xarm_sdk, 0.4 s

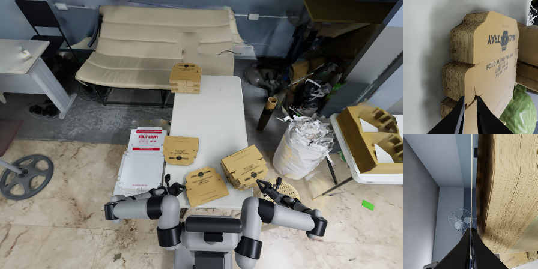R 342 -311 165, 69 72 1, 1 1 -100, 1. L 326 146 58, 43 -70 -57, 21 -54 81, 12. Camera -122 47 1384, 54 -1 -84, 2 -100 2
right.set_servo_cartesian([342.4, -311.2, 164.7, -89.3, 0.0, -43.8])
right.set_gripper_position(10)
left.set_servo_cartesian([326.3, 145.9, 58.4, 125.2, -5.3, 28.1])
left.set_gripper_position(117)

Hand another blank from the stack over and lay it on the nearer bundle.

right.set_servo_cartesian([333.5, -282.3, 207.1, -89.6, -8.3, -30.9])
right.set_gripper_position(0)
left.set_servo_cartesian([319.3, 163.1, 74.1, 124.4, -6.4, 24.7])
left.set_gripper_position(113)
